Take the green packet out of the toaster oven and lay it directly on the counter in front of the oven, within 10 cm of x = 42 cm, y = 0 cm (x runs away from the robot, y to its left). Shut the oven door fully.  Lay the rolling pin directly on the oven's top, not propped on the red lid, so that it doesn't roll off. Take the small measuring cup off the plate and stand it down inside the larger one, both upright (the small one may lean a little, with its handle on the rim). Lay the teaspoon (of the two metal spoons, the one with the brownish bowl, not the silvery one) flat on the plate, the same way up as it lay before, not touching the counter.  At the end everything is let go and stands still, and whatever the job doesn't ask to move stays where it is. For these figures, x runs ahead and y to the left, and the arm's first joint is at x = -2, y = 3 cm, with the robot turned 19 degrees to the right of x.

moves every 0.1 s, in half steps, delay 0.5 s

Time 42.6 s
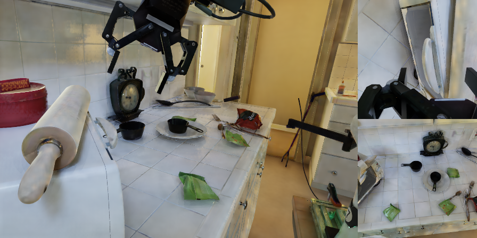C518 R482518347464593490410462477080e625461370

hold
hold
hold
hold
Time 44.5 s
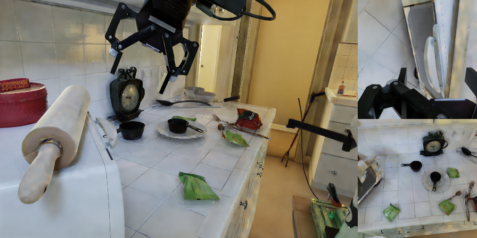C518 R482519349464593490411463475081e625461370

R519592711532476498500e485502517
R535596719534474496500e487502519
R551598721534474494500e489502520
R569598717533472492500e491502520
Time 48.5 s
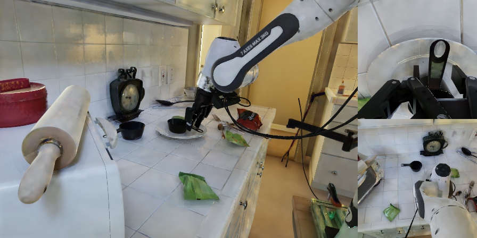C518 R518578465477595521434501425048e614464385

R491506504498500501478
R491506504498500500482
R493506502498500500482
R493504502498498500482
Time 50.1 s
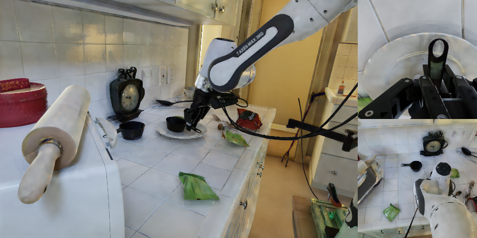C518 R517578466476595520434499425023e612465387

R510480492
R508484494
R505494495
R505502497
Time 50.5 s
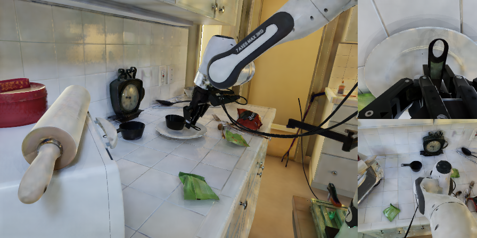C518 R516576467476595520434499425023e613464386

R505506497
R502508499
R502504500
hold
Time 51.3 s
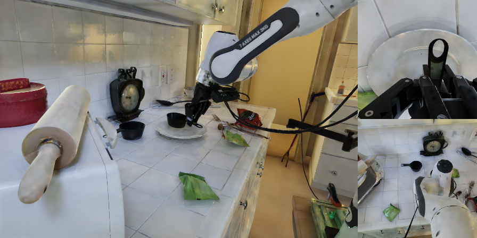C518 R517573465477595519434499425023e615464385

hold
hold
hold
R475466494
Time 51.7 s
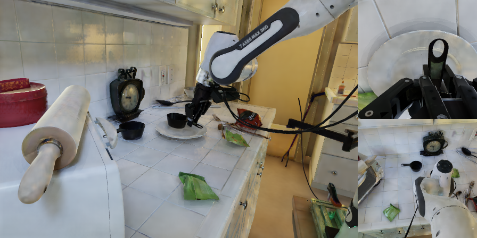C518 R517574465477595519434499425023e615464385

R453434484
R430430476
R419442469
R415468468497504495490
R413490470497504495490
R409506475498504493490
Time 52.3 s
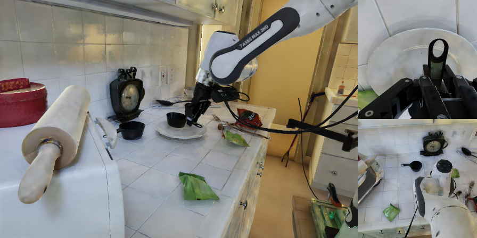C518 R516572465476595520434500425023e615464384

R404514478496504493490
R402516479496504493490
R400516481495504495490
R402514481497504495490
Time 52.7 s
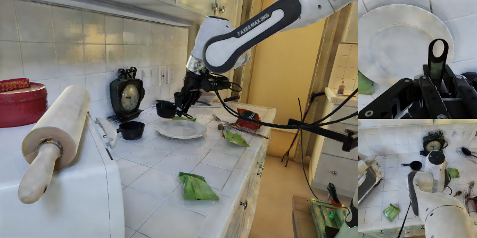C518 R506563461474594521435499424023e615463383

R405514482497504495490
R419514486498504493490
R431514489496504493490
R442520494496506493490
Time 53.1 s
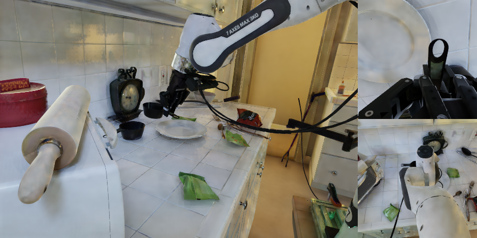C518 R493562455474594521435499424023e608465385

R450524496496506493490
R463538499492504490490
R473550499489504487490
R483560502487504484490
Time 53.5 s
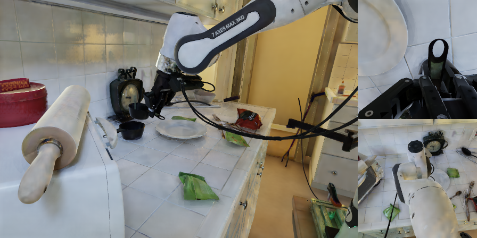C518 R481562451474594521435499424023e600468387

R485564502485504484490
R485558500488504489490
R485550500489504493490
R486540499491504496490
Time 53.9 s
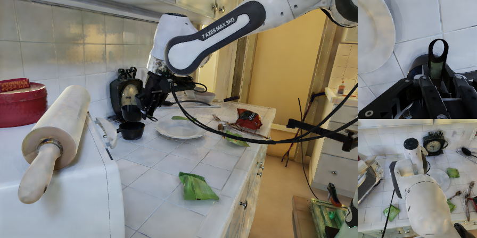C518 R475564450476595521435500424023e595471388

R488530497490504498490
R488524499492504498490
R488520499492504500490
R486516499492504500525
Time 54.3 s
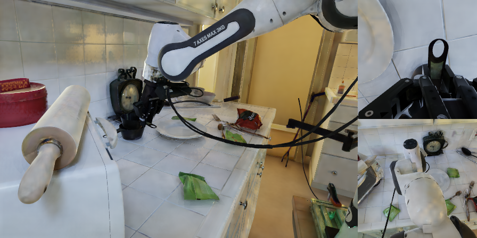C518 R475572450482597518435502424023e591474390

R486516499492504500525
R486514499492504500525
R488514499492504500516
R491492494492504500508
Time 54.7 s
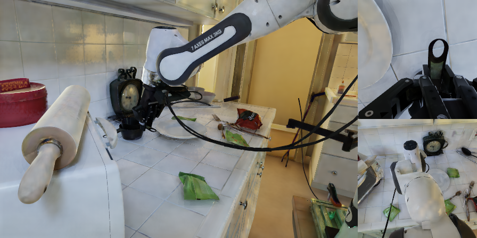C518 R475575450483597518435502424023e589475391

R498470491494502499500
R502468492
R504474491
R508486492
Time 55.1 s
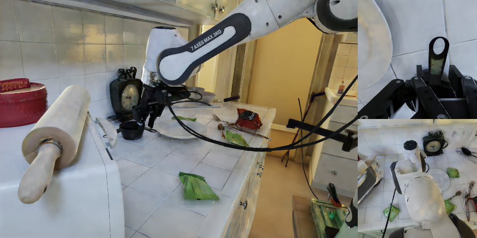C518 R475575450483597518434502424044e589475391

R511494490
R513496491
R510496492
R507494496
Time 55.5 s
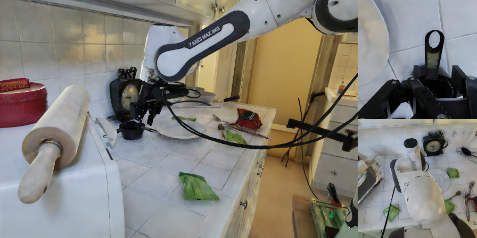C518 R473573450482597517434501425048e589475391

R505496497
R504498499
hold
hold
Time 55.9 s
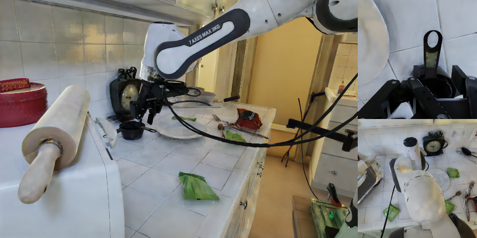C518 R473572449483597516434501425048e589475391

hold
hold
hold
hold
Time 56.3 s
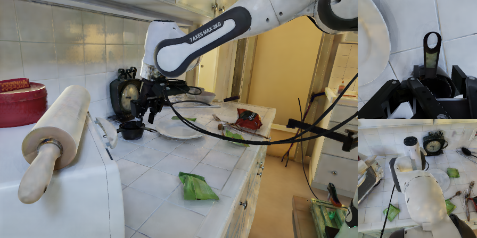C518 R474571449483597515433500426048e590475391

hold
hold
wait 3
R524492512498506501500
R548484522498510500500
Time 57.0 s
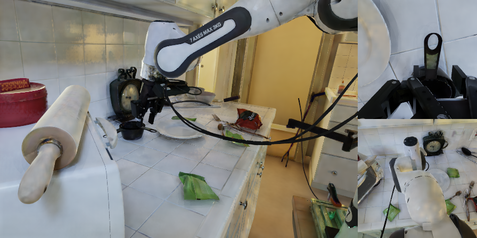C518 R474571449484598515434500425048e590475391

R572484533496516499482
R588486537496522499482
R594496536495528497485
R595502532493532496494
R594508530493536496500
R592510529491536496500
R590510529491538496500
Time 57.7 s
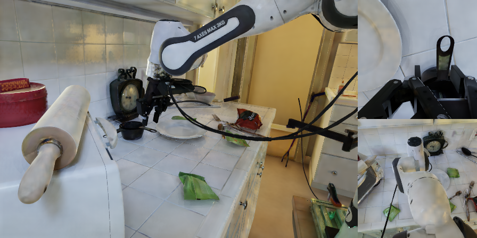C518 R478570452484598514431499428045e592473391

R589508531493538496500
R589506533493538496500
R589506531493538496500
R587506530493538496500
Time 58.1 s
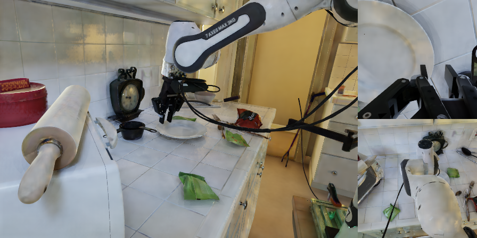C518 R494570459488598513421498438030e599470390

R587506532493538496500
R587506532493538496500
R587506532493540496500
R587504532493540496500
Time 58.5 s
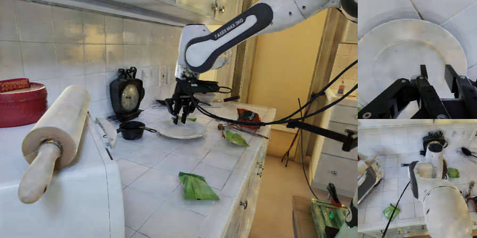C518 R507572464491599510412497452030e603468390

R585504532493540496500
R584504534493538496500
R582506533493538496500
R556504522494528499500
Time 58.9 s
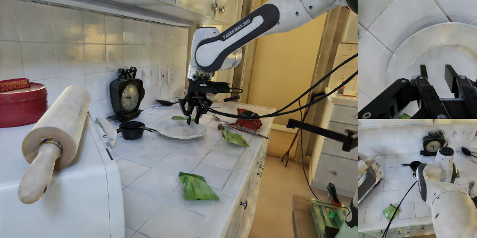C518 R520574470495600508405498467030e607467390

R550504521494524499500
R547506518497522497500
R547506520497522497500
R535504515499518498500
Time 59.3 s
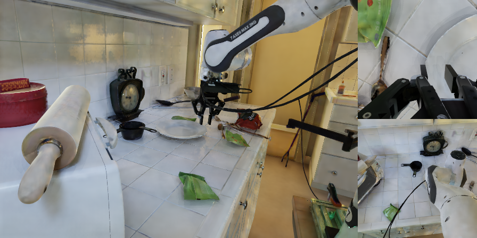C518 R533576475497600504401498484030e611466391

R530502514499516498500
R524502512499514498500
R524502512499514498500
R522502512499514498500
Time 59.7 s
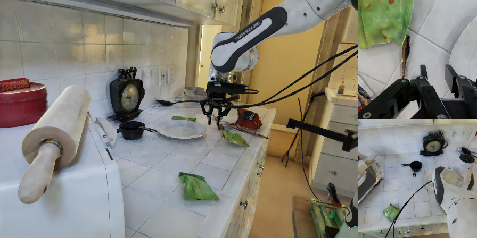C518 R542577479498600502400498494030e612466391

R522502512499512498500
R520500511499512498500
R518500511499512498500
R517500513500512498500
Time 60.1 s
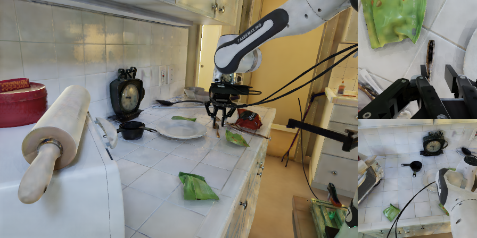C518 R546579481499600501400499499030e613466392

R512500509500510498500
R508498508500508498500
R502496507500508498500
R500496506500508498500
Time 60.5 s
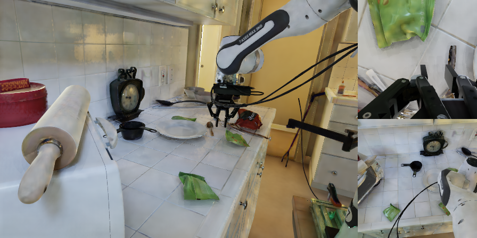C518 R549580482499600500400499502030e614466392

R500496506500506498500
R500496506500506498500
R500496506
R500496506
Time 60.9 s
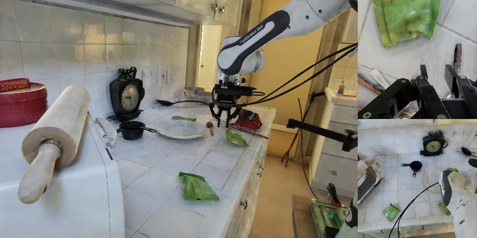C518 R551580482500600500400500503030e614466392

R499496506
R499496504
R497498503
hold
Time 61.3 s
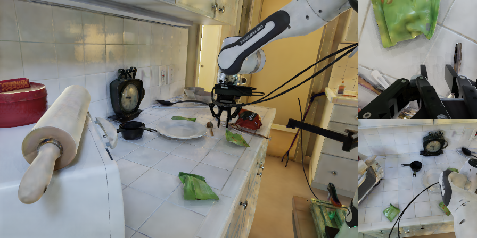C518 R551580482500600500400500505030e614466392

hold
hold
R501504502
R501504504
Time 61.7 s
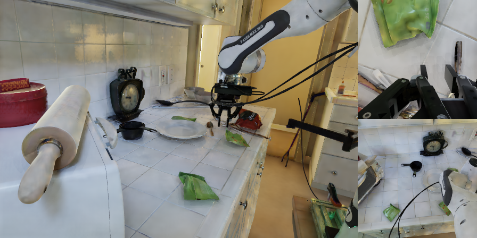C518 R551579483500600499400500507030e614466392

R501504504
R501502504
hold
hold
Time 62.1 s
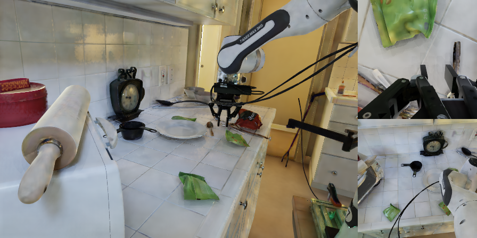C518 R551579483500600499400500506030e614466392

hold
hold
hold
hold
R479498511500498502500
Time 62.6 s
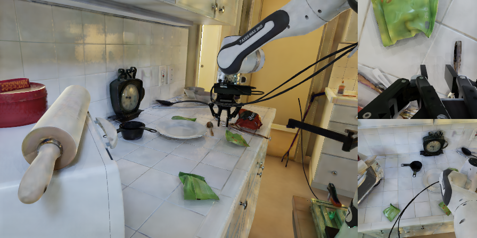C518 R551579483500600500400500506030e614466393

R457494524500494502500
R440494532500492502500
R431496536500490502500
R444508527498492501500
R459520516495494503500
R475534508495494503500
R485542502495496505500
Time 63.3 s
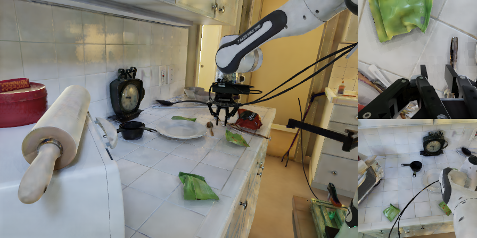C518 R550579484500600500400500506030e612466393

R488540499497496505500
R485536500498496508500
R483528502499496510500
R483524502499496510500
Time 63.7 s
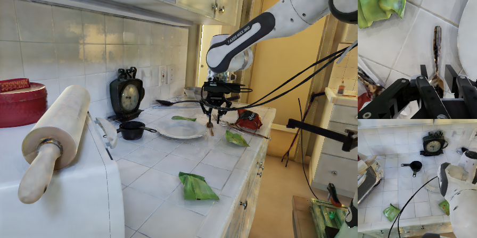C518 R542579489502600502400502503030e606469397

R485518500499496510500
R485514500499496510500
R486510499499496510500
R486508499499496510500
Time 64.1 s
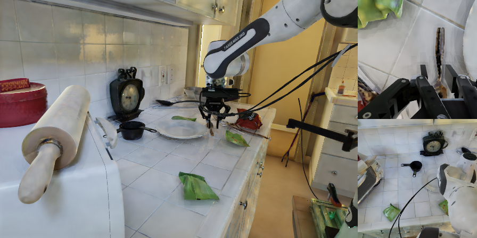C518 R543585489504600500400504503030e604471399

R486506499499496510470
R486506499499496510470
R486506499499496510474
R492506500500496508483
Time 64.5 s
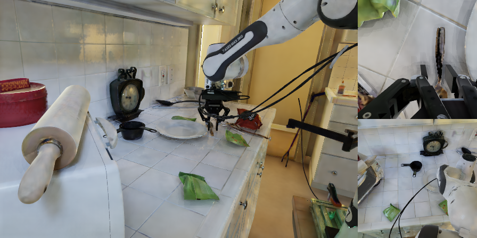C518 R542587489505600500400505503030e603471400

R498506500500498506491
R502506499499500504491
R505506495500500502491
R506506493
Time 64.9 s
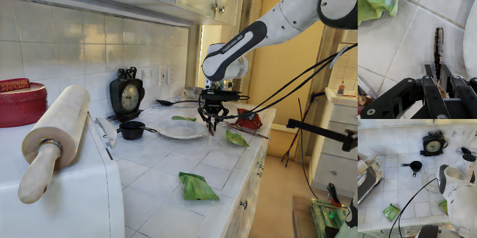C518 R542587489504600500400504503018e603472400

R506506493
R506506493
R506506493
R506484493
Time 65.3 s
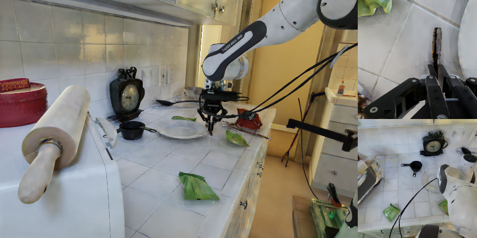C518 R540587490500600500400500501009e603472400

R506464493
R506464493
R506464493
R508470492
R509478490
R511482490
R511482490
R508484492
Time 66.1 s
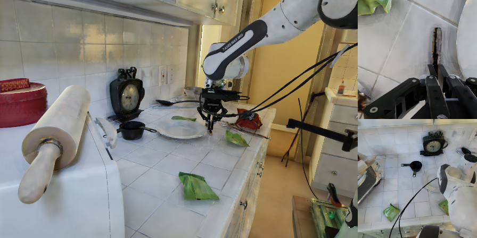C518 R540586490499600501400499501009e603471400

R507486496
R507492498
R504498501
R503502503
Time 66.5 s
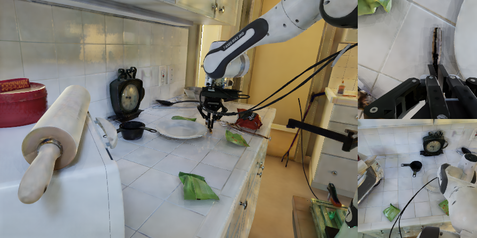C518 R539584490498600501400498501009e604471400

R501504502
R501504502
R500504502
hold
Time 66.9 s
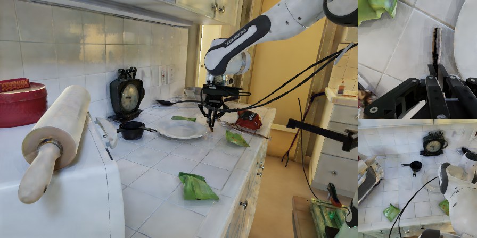C518 R540582489499600499400499501009e605470399

hold
hold
hold
hold
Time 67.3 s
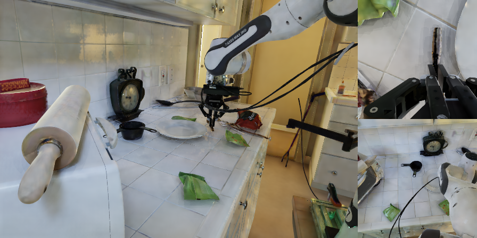C518 R541582489500600500400500500009e605470399

hold
hold
hold
hold
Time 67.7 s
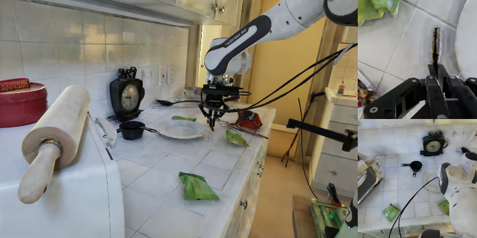C518 R541582489500600500400500501009e605470399

hold
hold
R473484493
R448468485
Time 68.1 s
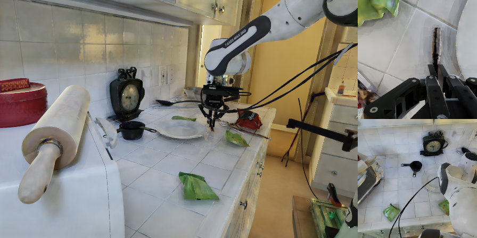C518 R541582489500600500400500501009e605470399

R427466478
R417470471
R413484470
R414494472
R414502474
R415504476
